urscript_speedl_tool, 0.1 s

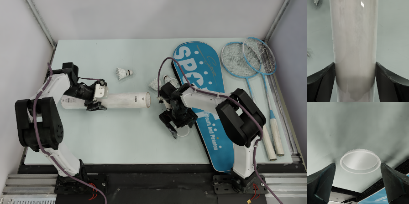R 101 934 410, -3 100 1, 82 1 58, 79. L -222 848 510, 77 64 9, -7 23 -97, 63. Camera 947, -2 86 51, 100 2 0

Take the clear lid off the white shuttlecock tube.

speedl(in_tool([0.033, 0.019, -0.100, 0.03, 0.07, 0.02]), a=5) # right
rq_move(18) # right
speedl(in_tool([0.000, 0.000, 0.000, 0.00, 0.00, 0.00]), a=5) # left
rq_move(113) # left
